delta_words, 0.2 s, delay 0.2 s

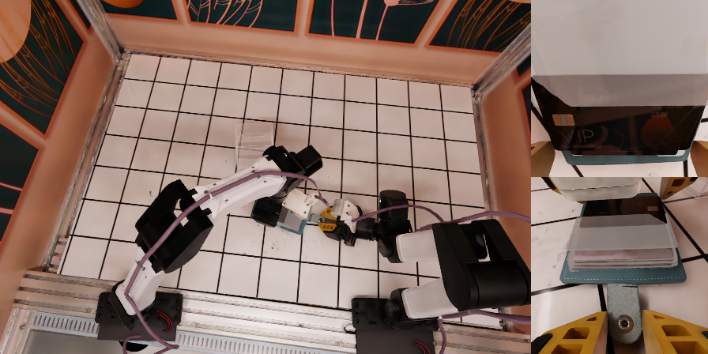R 160 852 204, -85 44 28, 32 3 95, 21. L 24 839 253, -8 100 4, -35 1 -94, 85. Camera 868, 1 93 36, 100 -1 0

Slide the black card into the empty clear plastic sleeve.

R right 0 close 2 L right 7 down 2 near 4 tipaway 0 close 3
